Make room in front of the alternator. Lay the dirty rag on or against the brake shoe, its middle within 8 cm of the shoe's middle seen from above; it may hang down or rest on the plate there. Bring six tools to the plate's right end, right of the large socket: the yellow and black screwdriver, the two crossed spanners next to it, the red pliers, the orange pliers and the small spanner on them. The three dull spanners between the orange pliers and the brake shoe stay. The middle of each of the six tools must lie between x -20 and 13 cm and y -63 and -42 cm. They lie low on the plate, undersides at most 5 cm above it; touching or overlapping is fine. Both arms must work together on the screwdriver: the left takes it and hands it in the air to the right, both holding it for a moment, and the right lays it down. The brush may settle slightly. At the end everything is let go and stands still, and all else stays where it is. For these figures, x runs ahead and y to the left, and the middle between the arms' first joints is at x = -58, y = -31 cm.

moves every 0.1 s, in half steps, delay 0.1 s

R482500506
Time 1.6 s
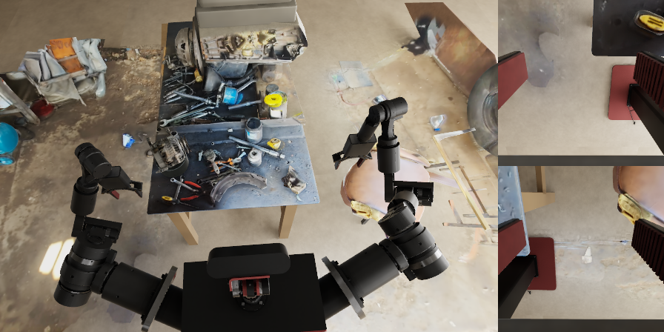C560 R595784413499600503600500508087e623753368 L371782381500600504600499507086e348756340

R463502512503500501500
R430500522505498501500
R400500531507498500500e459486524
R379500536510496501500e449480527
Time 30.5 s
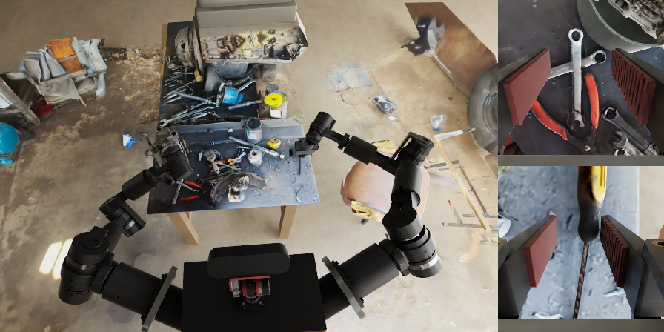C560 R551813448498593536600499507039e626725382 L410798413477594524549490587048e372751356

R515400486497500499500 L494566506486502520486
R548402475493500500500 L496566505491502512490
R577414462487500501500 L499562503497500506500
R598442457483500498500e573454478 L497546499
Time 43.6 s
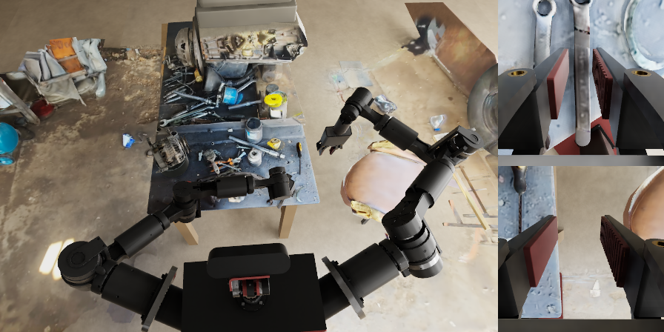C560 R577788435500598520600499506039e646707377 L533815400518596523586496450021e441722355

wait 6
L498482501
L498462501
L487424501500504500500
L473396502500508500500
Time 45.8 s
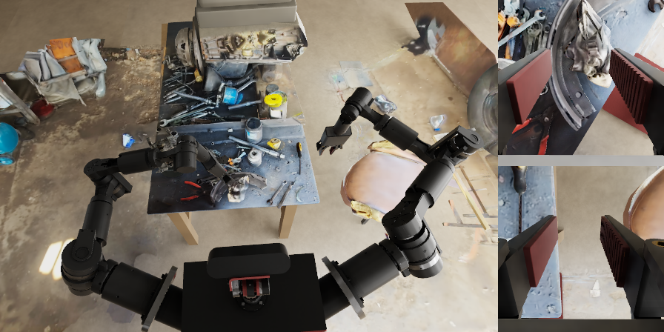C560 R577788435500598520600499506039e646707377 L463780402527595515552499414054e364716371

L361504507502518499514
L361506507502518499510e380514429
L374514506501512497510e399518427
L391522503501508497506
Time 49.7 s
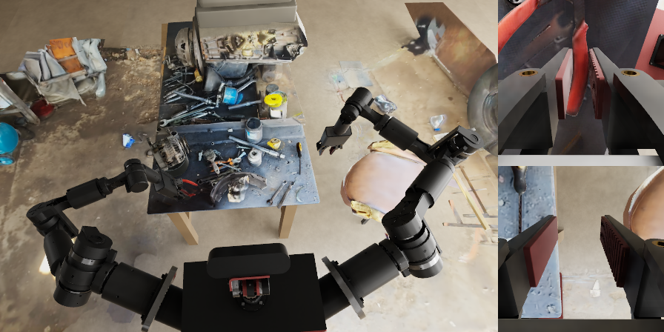C560 R577788435500598520600499506039e646707377 L421804395531594512537499407015e328728343

L531406529502490499490e536498546
L577432534502492499490e574520568
L612460534502490499490
L632480532503492498490
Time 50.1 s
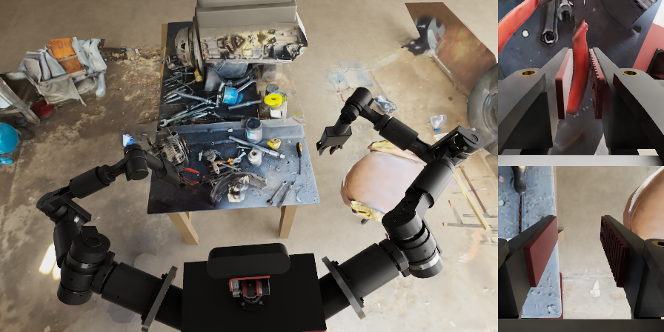C560 R577788435500598520600499506039e646707377 L431791400530594514545499411015e336727352

L634492531503494498490
L632496527502492499490
L633496526502492499490e628512548
L634496528502492499490e632508539
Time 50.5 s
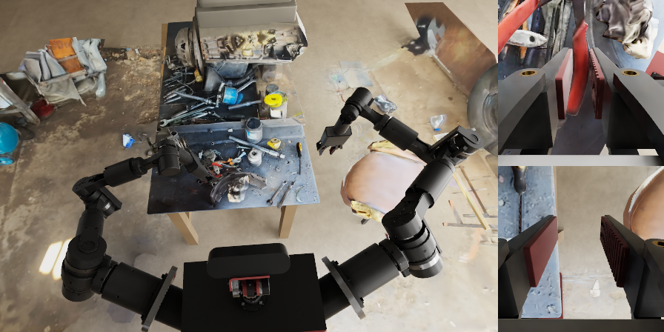C560 R577788435500598520600499506039e646707377 L461789408529594518552500415015e363730366

L633496526499492498490
L631496526502492499490
L632496527502490499490
L632496525502492499490
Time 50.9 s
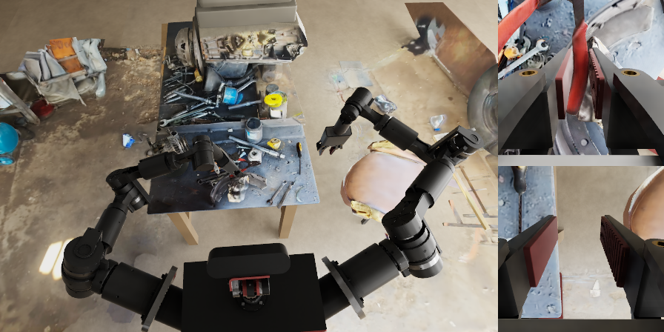C560 R577788435500598520600499506039e646707377 L488790414528594520559500419015e390728371

L632496525502490499490
L629504527501490497490
L628510525501492497490e633472471
L606544519502492499490e616486460
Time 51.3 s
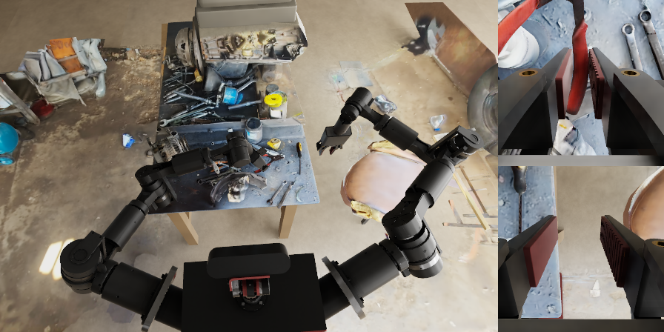C560 R577788435500598520600499506039e646707377 L514791420528593522565499424015e415723369

L589572513502490499490
L553590508500492500490
L529598502
L513578499
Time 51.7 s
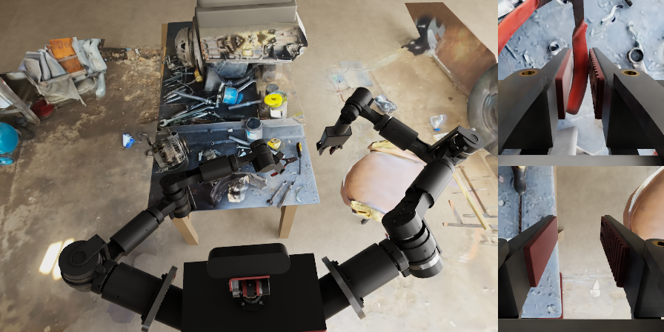C560 R577788435500598520600499506039e646707377 L527806422527593524568499427015e431723362

L502554499
L502524499500498500514e501502497
L502506499500498500510e498494504
L499500503502500499508
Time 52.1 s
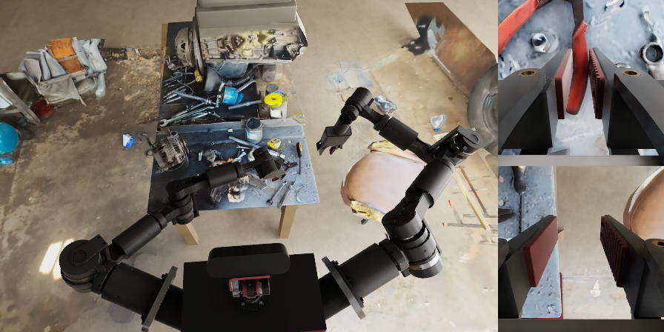C560 R577788435500598520600499506039e646707377 L528816422527593525569499428021e434726358

hold
hold
hold
hold
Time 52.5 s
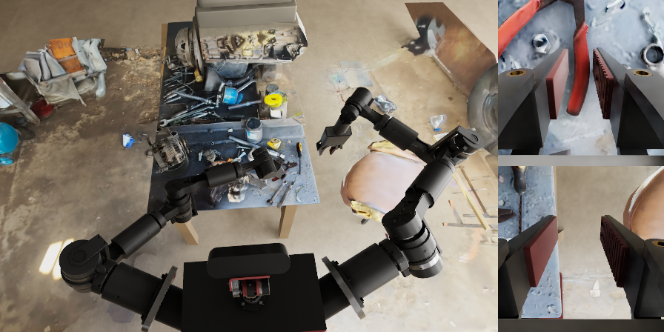C560 R577788435500598520600499506039e646707377 L528815422527593525569499428022e433725360

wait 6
L500482500
L499466498
L488436503500510504500
L476410507501520509500
L457394514502530511500
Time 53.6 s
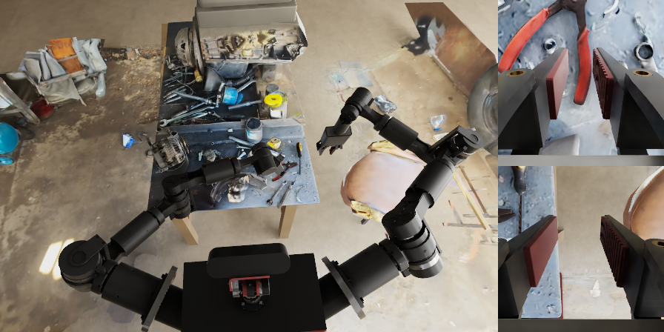C560 R577788435500598520600499506039e646707377 L525804423526594524563502422022e430720363

L439392515502538515500e461430541
L415410522501546518512e453438539
L398428527502554520512
L384462528499554519519
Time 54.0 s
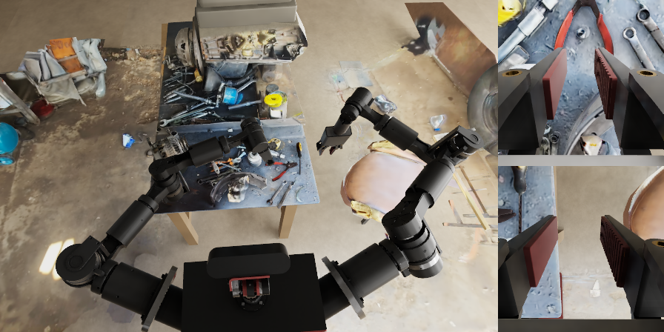C560 R577788435500598520600499506039e646707377 L511786426521596517534509406028e423710370

L378484529498554517513
L377498528497552515517
L379506527496550514511
L396514524494540510510
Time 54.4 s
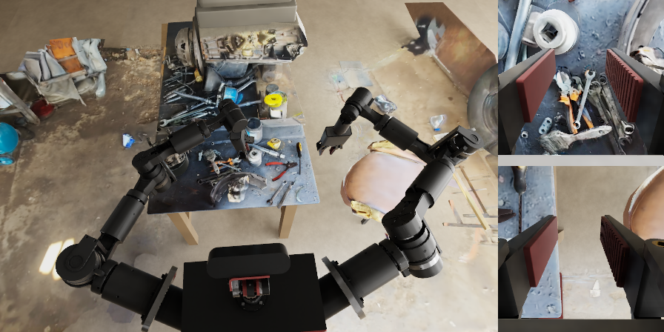C560 R577788435500598520600499506039e646707377 L483783432513599508484510402049e410707375

L412520519495528507506
L444534512498516504500
L467544507499506503500
L487544501
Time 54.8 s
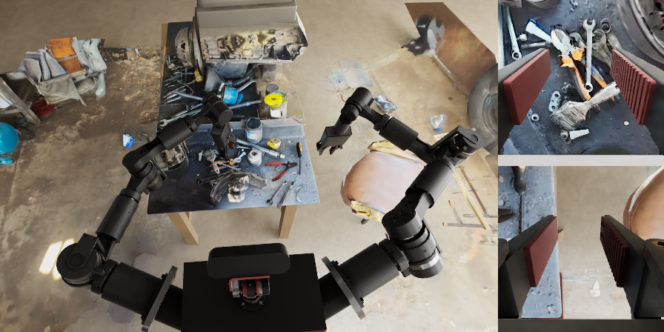C560 R577788435500598520600499506039e646707377 L470790434510599503470506405053e404709376

L496542498
L499524498
L499508498
hold
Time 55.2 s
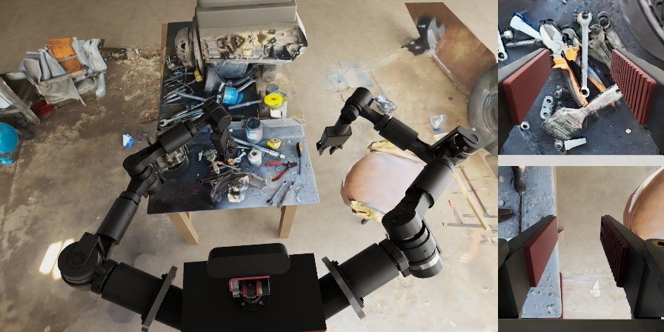C560 R577788435500598520600499506039e646707377 L469796434510599503470506405053e403712376

hold
L495506503500502500496
L489510504
L478520506500500500483
L470528508500502500485
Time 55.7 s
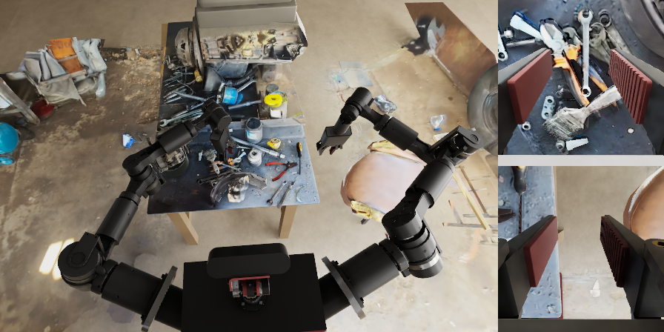C560 R577788435500598520600499506039e646707377 L467797435510599503469506405044e401713376

L467536507500502500479
L467540507500500500489
L479548503500500500492
L491552501
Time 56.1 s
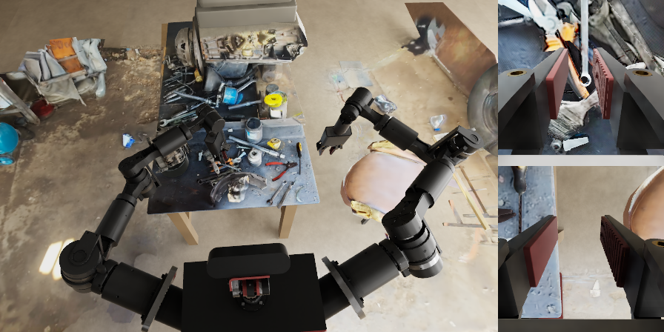C560 R577788435500598520600499506039e646707377 L462805437511599504468507405021e397717375

L497540499
L499526498
L500512500500500500479
L500504500500500500479
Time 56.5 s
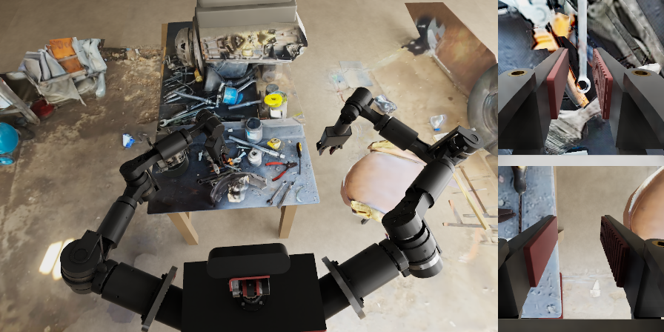C560 R577788435500598520600499506039e646707377 L461811436511599504468507405012e397720374

L500500500500502500489
L499500498498502501493
L499500498498500501493
L502500499500500500493
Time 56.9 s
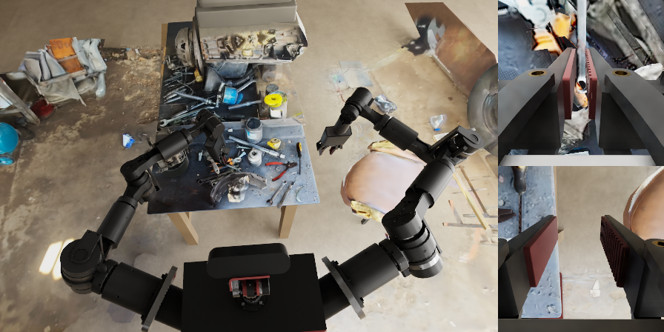C560 R577788435500598520600499506039e646707377 L462811437511599503468507406009e398720374

hold
hold
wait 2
L500482500
L500464500
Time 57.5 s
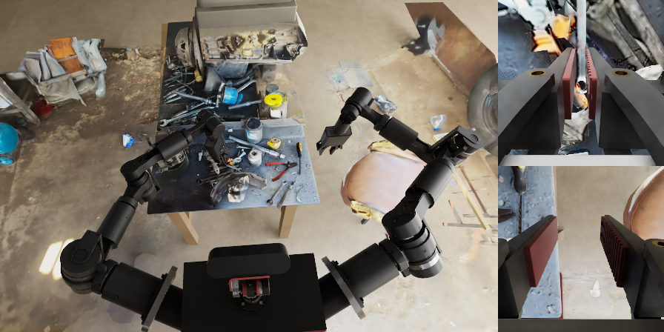C560 R577788435500598520600499506039e646707377 L461811436510599503468506406009e398719375

L517444493501490497493
L533430485502482496493
L565432469503468494493
L590438457502452492493
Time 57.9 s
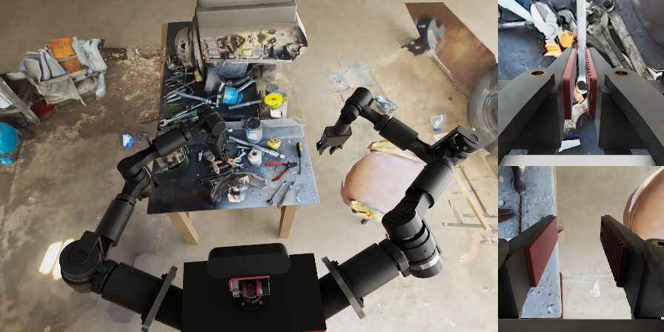C560 R577788435500598520600499506039e646707377 L468798433512599506486508401009e398716375

L608458446503448489493
L616476441505444488493
L617490439505444488493
L617498439503444489493e576522476
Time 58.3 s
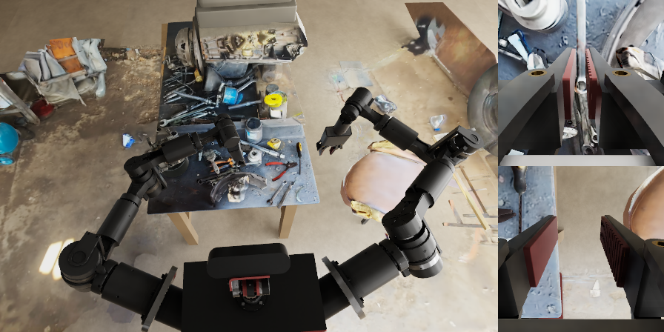C560 R577788435500598520600499506039e646707377 L491792421515598514532508406009e406716374

L619500438501444486493e581522472
L621500434501444481493
L618506436501446481493
L616512437501446481493
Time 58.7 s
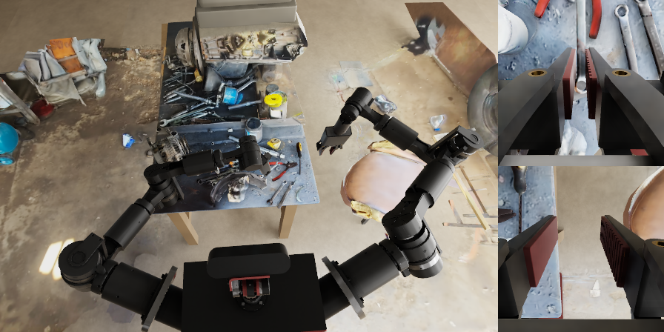C560 R577788435500598520600499506039e646707377 L515792409519596522572502431009e422720367

L606536443502450483493
L596556446500456484493
L573576458499464487493e556516453
L555588468499474491493e544512460
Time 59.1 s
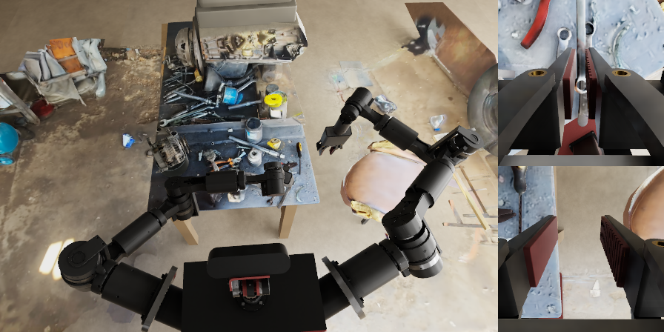C560 R577788435500598520600499506039e646707377 L536802399522593530592491461009e436723358

L528570484501486495493
L509548492
L501526497500500500514
L499508498500500500509e503490501
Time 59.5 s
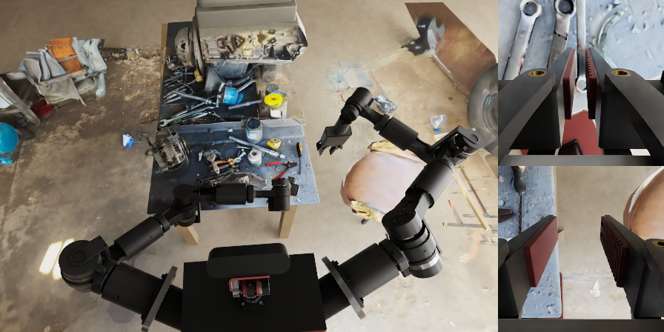C560 R577788435500598520600499506039e646707377 L539813397522592532594489467009e440725354

L500502500500500500507e502490503
L499498503
hold
hold
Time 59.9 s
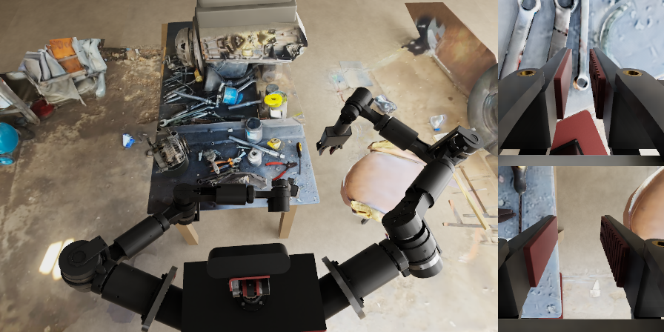C560 R577788435500598520600499506039e646707377 L539814397522592532594489467016e440724355

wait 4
L500484500
L500466500
L491432505499506503500
L484404512499512503500e478436541
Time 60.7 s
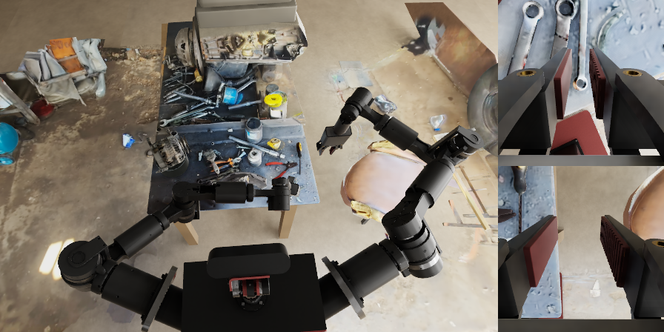C560 R577788435500598520600499506039e646707377 L538807397521593531593490465016e438720358

L469390523499518503500e459428552
L457382534500524504500
L436398544500528504508
L420416554500532504508
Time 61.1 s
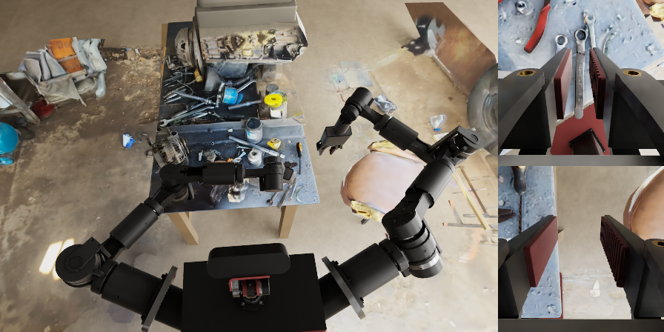C560 R577788435500598520600499506039e646707377 L530784403524593527585493447017e428709367

L403448564500534504515
L393472567500534504511
L387490568499534505517
L388498570499534505512
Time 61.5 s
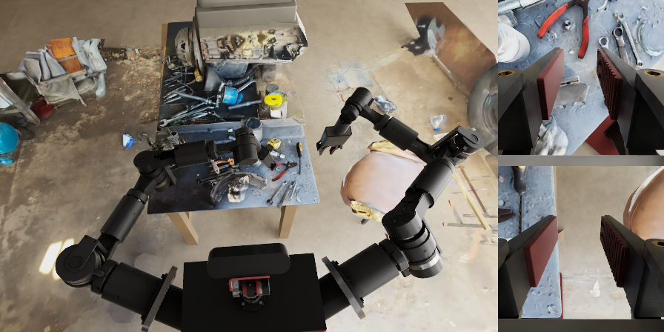C560 R577788435500598520600499506039e646707377 L511777414526594521569497427031e412705374

L388500570499534503517
L387500568500534500511
L389506567500532500515
L392508565499530503510e447514501
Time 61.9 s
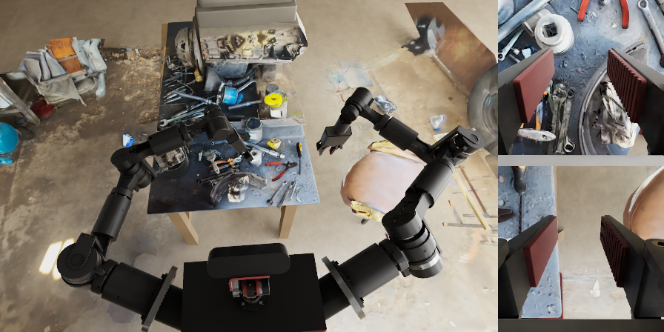C560 R577788435500598520600499506039e646707377 L485777430529595513540500408050e393707378

L406514557499522503510e462516499
L421522546500516500506
L448534530499510498500
L471542517
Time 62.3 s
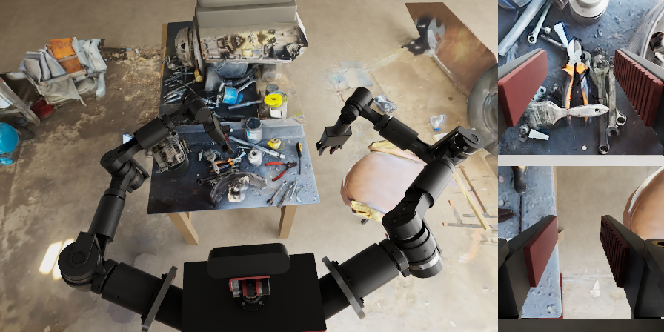C560 R577788435500598520600499506039e646707377 L468782440529595509527500404058e386710377

L489546504
L496544500
L498526501
L500508500
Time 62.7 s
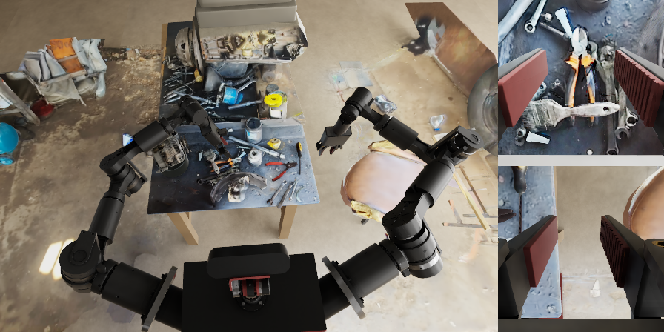C560 R577788435500598520600499506039e646707377 L467789440530595507527499404058e384713377

hold
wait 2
L496514498
L491528496
L481552495
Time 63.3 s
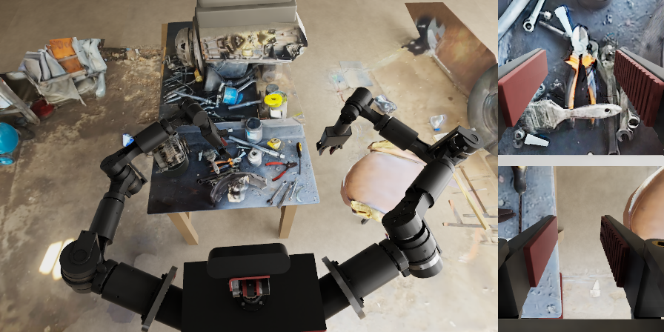C560 R577788435500598520600499506039e646707377 L467791440530595508527499404058e384715376

L475570494
L475576494
L478576494
L487566494
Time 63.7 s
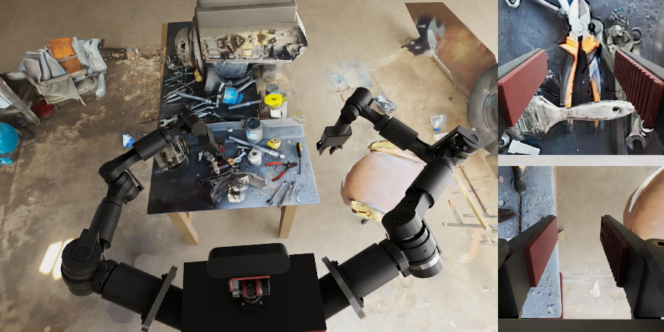C560 R577788435500598520600499506039e646707377 L463806439531595508527499404058e380721374

L494556497
L499538498
L499526498
L499512498500500500460
